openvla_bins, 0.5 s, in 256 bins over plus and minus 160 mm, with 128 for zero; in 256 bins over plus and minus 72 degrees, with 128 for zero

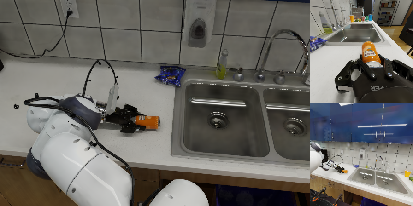R -47 84 1243, 94 25 24, -2 73 -69, 58. Camera 1177, 0 -69 -72

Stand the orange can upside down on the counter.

128 128 128 128 128 128 255
